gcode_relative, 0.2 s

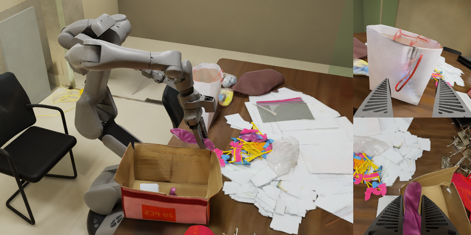R 569 -236 280, 30 3 -95, 7 -100 -1, 46. L 298 266 215, 93 2 -36, 14 -94 30, 119. Camera 902 -1456 1265, -29 77 -56, 94 35 0

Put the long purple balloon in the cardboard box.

T1 G91 G1 X-8.6 Y-8.2 Z-0.3 A0.4 B0.1 C0.4 S13.6
